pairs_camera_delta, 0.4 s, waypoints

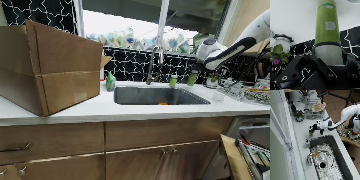R 592 -179 931, 23 44 87, -91 -22 36, 61. Camera 510, 10 -94 -33

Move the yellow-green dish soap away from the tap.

position x=-20 y=-33 z=+63 rotation rx=+1.2 ry=-3.5 rz=-2.0 grip=-21
